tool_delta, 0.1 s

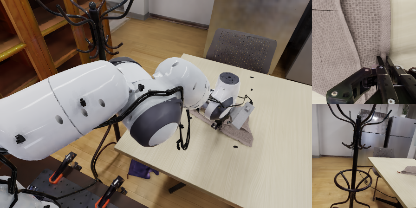R 305 776 617, 14 98 14, -63 20 -75, 9. Camera 799, 0 71 71, 100 0 0

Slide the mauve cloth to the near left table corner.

R506498500500503502491
